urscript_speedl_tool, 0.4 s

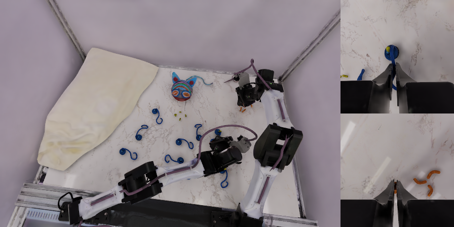R 360 819 463, -25 87 43, 86 -1 51, 4. L 237 825 275, 42 46 78, 56 55 -62, 5. Camera 864, 1 90 44, 100 -1 0

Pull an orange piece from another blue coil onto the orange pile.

speedl(in_tool([0.003, -0.042, -0.041, 0.05, -0.06, 0.04]), a=5) # right
rq_move(197) # right
speedl(in_tool([0.000, 0.000, 0.000, 0.00, 0.00, 0.00]), a=5) # left
rq_move(255) # left
